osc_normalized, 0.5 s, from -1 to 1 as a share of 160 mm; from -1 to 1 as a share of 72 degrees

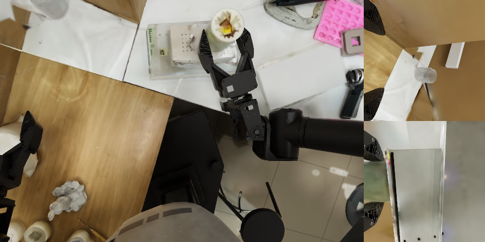R 400 -278 192, 100 -1 4, 1 100 -1, 66. L 372 220 211, 80 -13 -59, -16 -99 1, 92. Camera 277 -105 710, -10 -4 -99, -34 -94 7

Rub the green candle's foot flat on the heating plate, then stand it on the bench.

[0.114, 0.410, 0.000, 0.000, 0.000, 0.000, -0.01, 0.000, 0.000, 0.000, 0.000, 0.000, 0.000, -1.00]
